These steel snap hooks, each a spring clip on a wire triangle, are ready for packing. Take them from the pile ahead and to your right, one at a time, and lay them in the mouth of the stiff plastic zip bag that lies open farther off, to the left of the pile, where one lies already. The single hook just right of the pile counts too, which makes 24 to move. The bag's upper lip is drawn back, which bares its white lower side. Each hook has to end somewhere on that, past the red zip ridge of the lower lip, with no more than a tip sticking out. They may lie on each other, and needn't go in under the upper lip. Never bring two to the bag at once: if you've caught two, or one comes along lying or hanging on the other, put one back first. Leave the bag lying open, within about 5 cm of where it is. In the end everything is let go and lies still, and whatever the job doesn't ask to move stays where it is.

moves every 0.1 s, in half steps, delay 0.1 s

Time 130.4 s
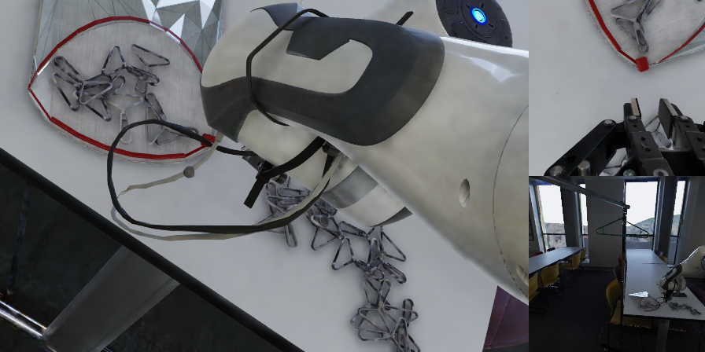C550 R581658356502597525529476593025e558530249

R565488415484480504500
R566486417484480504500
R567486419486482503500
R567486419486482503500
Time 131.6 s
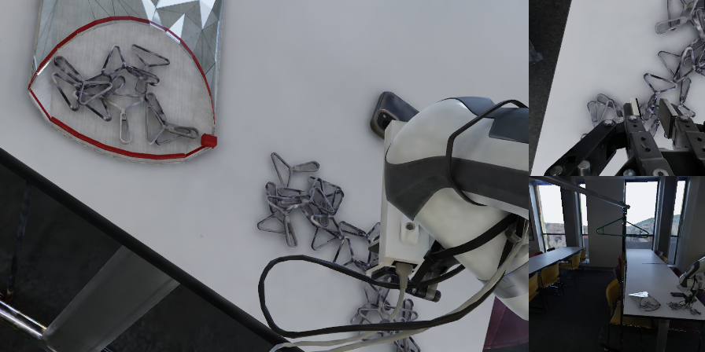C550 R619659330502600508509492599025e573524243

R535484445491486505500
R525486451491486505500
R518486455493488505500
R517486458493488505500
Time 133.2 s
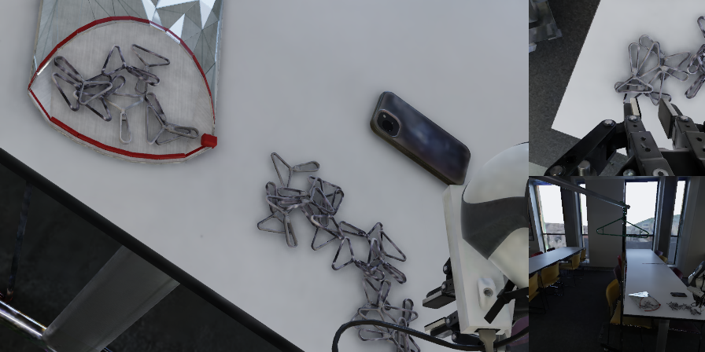C550 R634659318502600501500499600025e579523241

R489484483498494505500
R492486484498496505500
R493490487
R495494491
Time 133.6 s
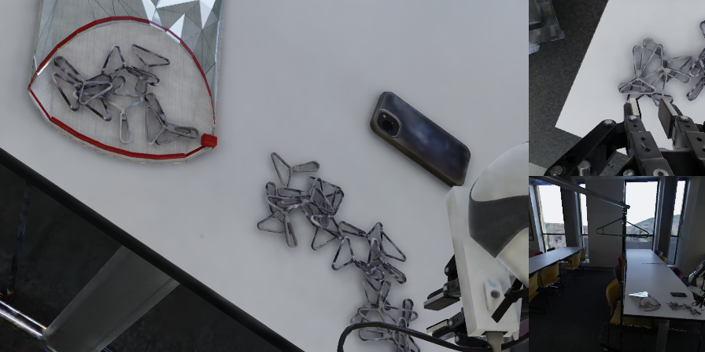C550 R634658317501600500498500600025e579522240

R497500497
R496504501
R499506503
R499504504
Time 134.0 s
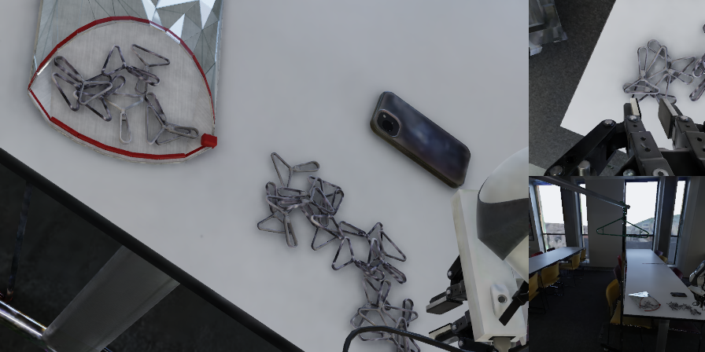C550 R633657316500600500497500600025e579521239

R499504504
R501504504
R503504503
R503502503
R503502503
R503502503
R501502504
R504512505502500499510
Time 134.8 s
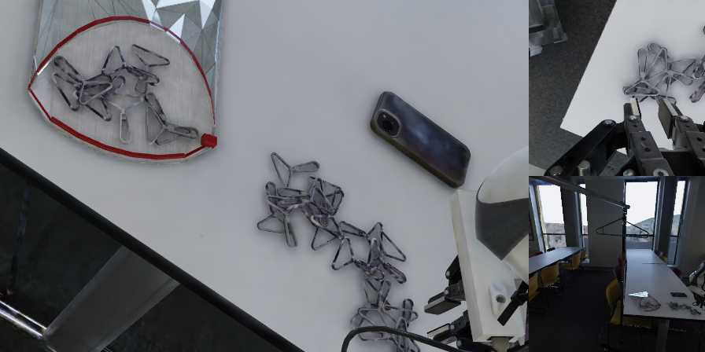C550 R633657316499600500497500600025e579521239

R504522505502500499510
R506536504502500499524
R508548506502500499516
R509556507502500499527
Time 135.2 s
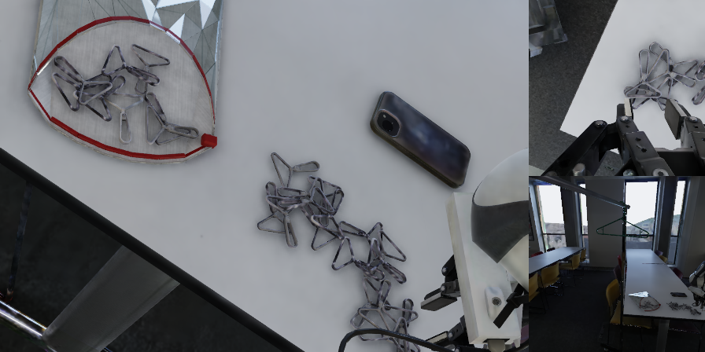C550 R633659315499600499497501600043e580522240

R510556509502500499517
R509548514504500499513
R508540516504500499506
R506532517
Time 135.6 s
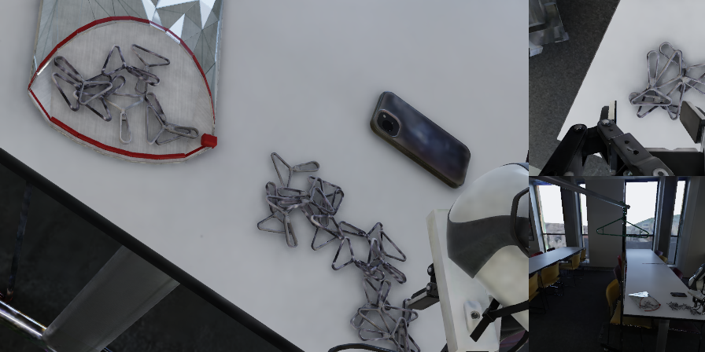C550 R633666314500600498497502600065e581525243

R504528516
R505522515
R505522515
R505522515
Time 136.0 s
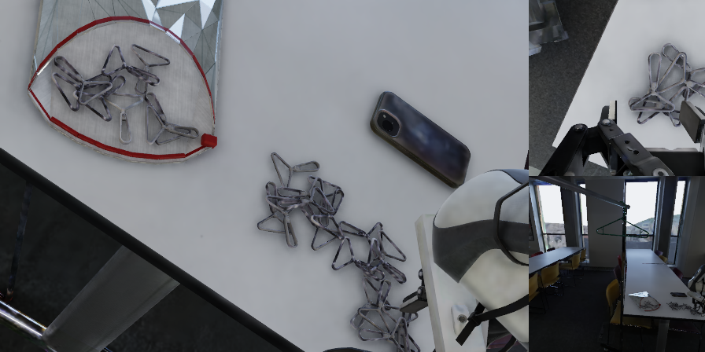C550 R633669314500600498497502600064e582527245

R505520515
R505518513
R505514513
R505512513
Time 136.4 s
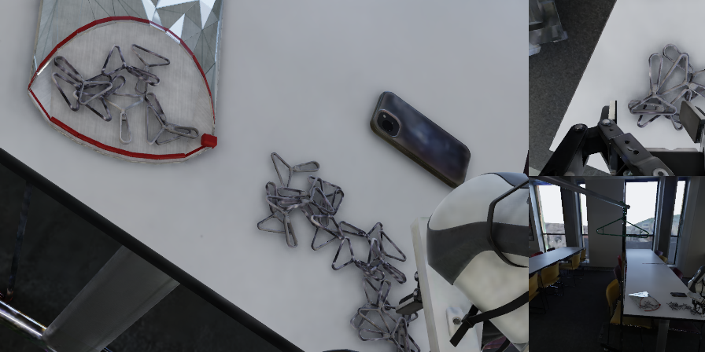C550 R633671315500600498497502600064e582528246

R505510513
R505510513
R505508513
R505508513
R504508511
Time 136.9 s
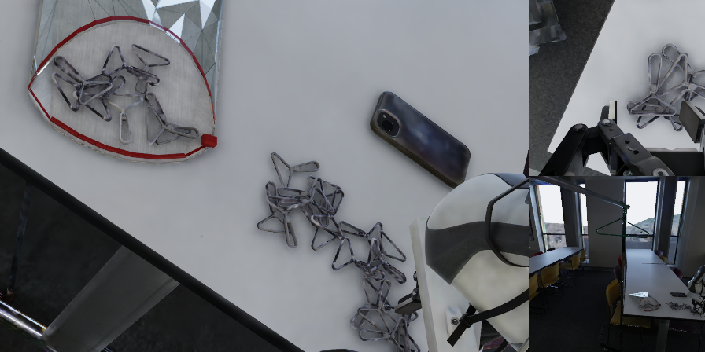C550 R634671315500600499497501600064e582529246

R503506508
R501504504
hold
hold
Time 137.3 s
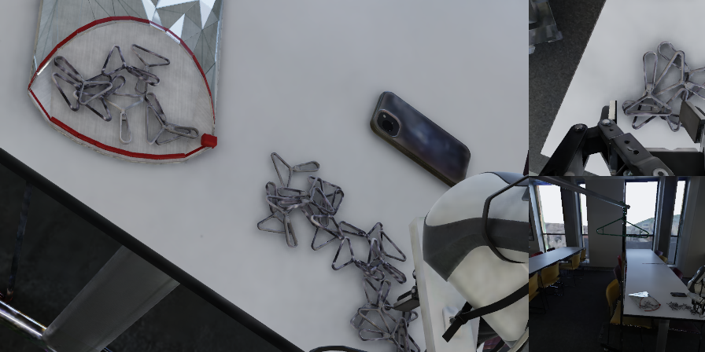C550 R634672316500600500497500600064e582530247

hold
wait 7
R499498498500500500460
R499498498500500500460
R499498498500500500460
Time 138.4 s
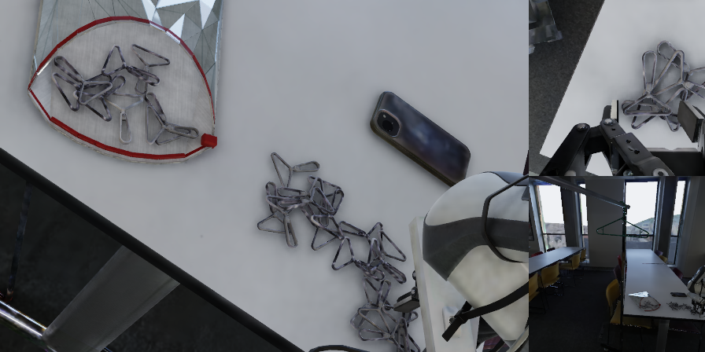C550 R634673316500600500497500600056e582530247

R499498498500500500460
R499502496498500501460
R499502496498500501460
R499502496498500501460
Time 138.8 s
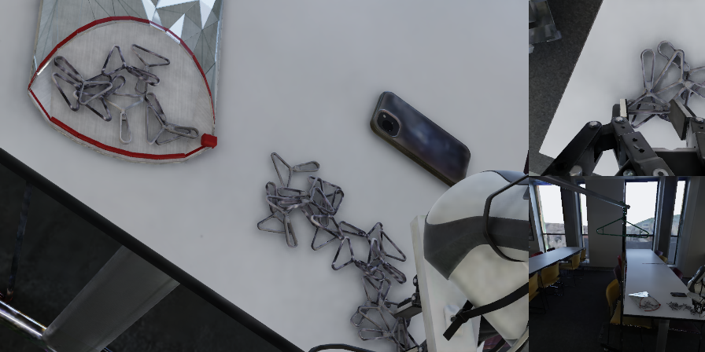C550 R634672317500600500497500600046e582530247

R499502496
R499500496
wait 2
R499492498
R499484498
R499466498
R499448498
R500422500
R501404497
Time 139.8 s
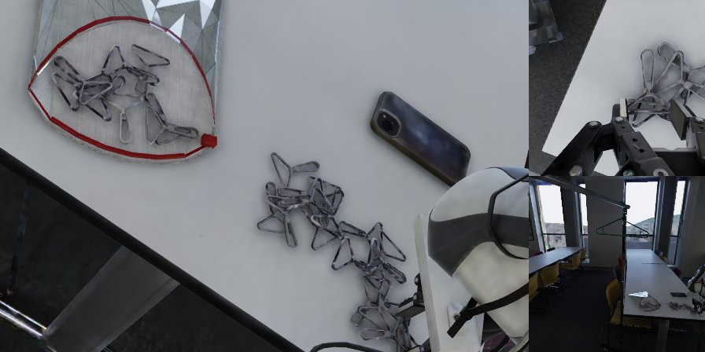C550 R634670317500600500497500600045e582528246

R501396496
R501398491
R500426487
R499454485
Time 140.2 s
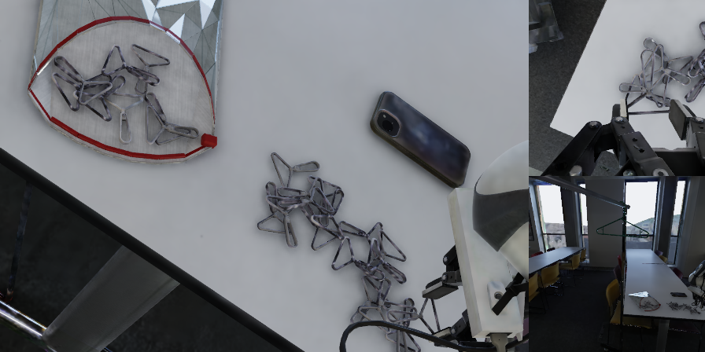C550 R634657318499600501495499600045e580523241

R499478485
R499490485
R502492489
R503490490
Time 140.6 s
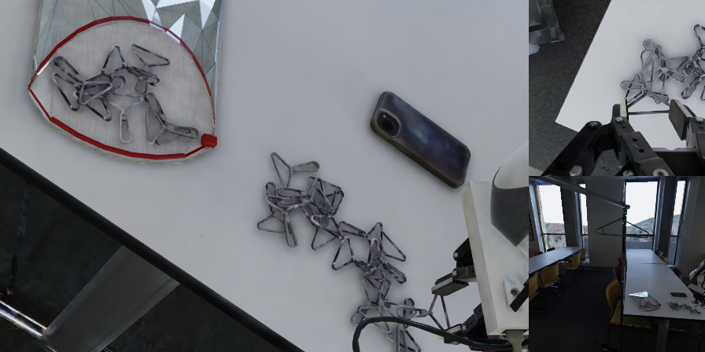C550 R634654317498600500495500600045e579521239

R502488493
R501490496
R499492496
R499496498
